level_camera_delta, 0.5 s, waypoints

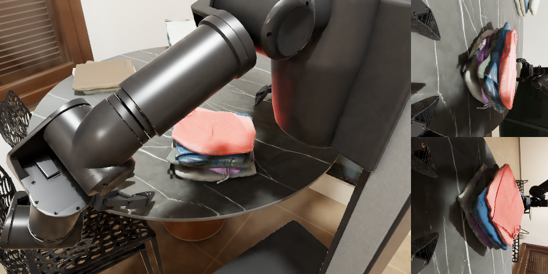R 219 610 958, -66 42 -62, -68 0 73, 92. L -164 611 593, 65 43 62, 69 0 -72, 92. Camera 655, 0 60 80, 100 0 0

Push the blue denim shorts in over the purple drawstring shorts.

done
